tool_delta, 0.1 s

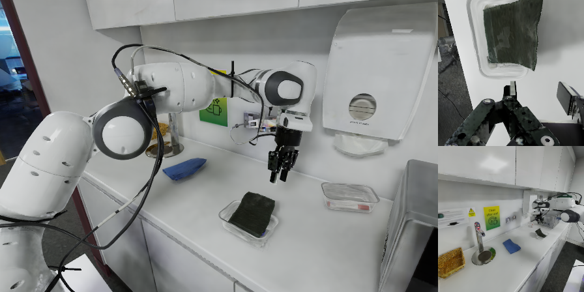R 169 408 619, -19 96 -20, 70 27 66, 53. Camera 578, -2 42 91, 100 4 0

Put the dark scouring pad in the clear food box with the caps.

R504497497495502499499
